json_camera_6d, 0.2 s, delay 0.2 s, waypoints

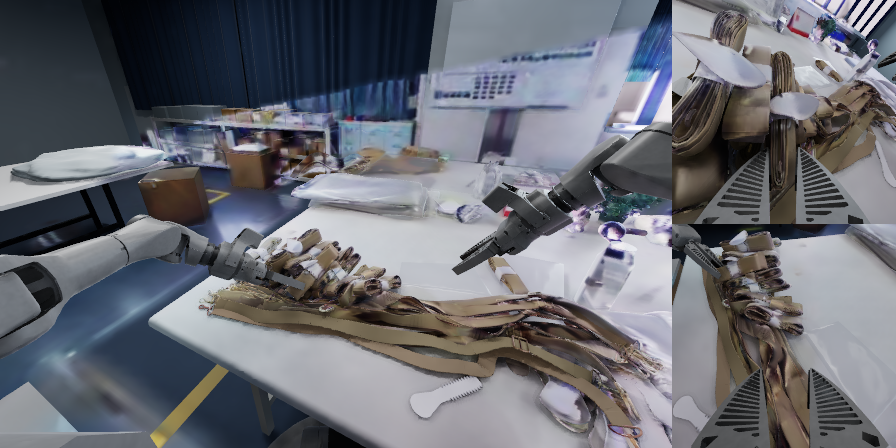R 317 97 678, -44 58 68, 61 -36 70, 57. L -114 174 780, 77 40 49, 56 -7 -83, 33. Base. Camera 607, -1 -89 -46
{"right": {"position": [0.317, 0.097, 0.678], "rotation": [-0.658, -0.727, 0.196, 0.610, -0.363, 0.705], "gripper": 0.057}, "left": {"position": [-0.114, 0.174, 0.780], "rotation": [0.299, -0.913, 0.279, 0.560, -0.069, -0.826], "gripper": 0.033}, "base": [0.000, 0.000, 0.000]}

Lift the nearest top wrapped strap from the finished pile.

{"right": {"position": [0.317, 0.098, 0.677], "rotation": [-0.658, -0.727, 0.196, 0.610, -0.362, 0.705], "gripper": 0.058}, "left": {"position": [-0.111, 0.174, 0.779], "rotation": [0.299, -0.913, 0.278, 0.557, -0.070, -0.828], "gripper": 0.025}, "base": [0.000, 0.000, 0.000]}
